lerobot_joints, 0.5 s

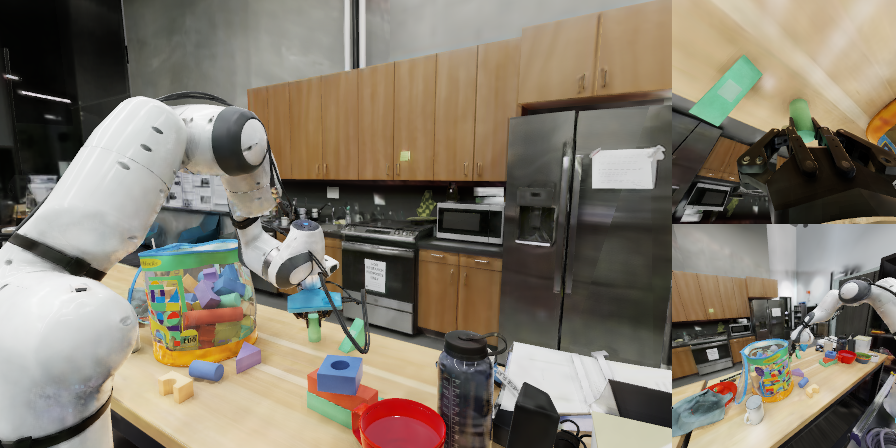R joints -1 35 10 -112 20 169 -45, 697 111 54, 35 20 -91, -53 84 -2, 32. Camera -173 -478 490, 86 50 -14, 50 -87 -3
{"j1.pos": -0.6, "j2.pos": 35.3, "j3.pos": 10.3, "j4.pos": -111.7, "j5.pos": 19.8, "j6.pos": 169.2, "j7.pos": -45.1, "grip.pos": 36}

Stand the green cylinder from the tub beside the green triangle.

{"j1.pos": -1.7, "j2.pos": 36.0, "j3.pos": 11.7, "j4.pos": -110.9, "j5.pos": 22.4, "j6.pos": 169.1, "j7.pos": -48.0, "grip.pos": 0}
